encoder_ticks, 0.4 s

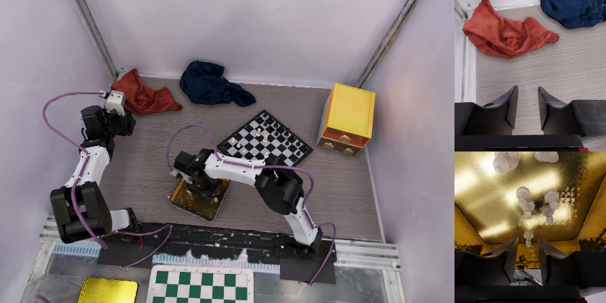R joints 65 120 91 -58 1 0, 153 34 32, 2 4 -100, 91 -41 0, 34. L joints 18 71 42 3 24 12, 372 362 165, 90 -13 -41, -15 -99 0, 32. Camera -195 -34 991, 49 3 -87, 8 -100 1
2792,3418,3079,1388,2056,2051,34,2253,2860,2525,2081,2320,2186,32

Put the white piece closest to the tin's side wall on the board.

2792,3418,3079,1388,2053,2051,0,2253,2860,2525,2081,2320,2186,32
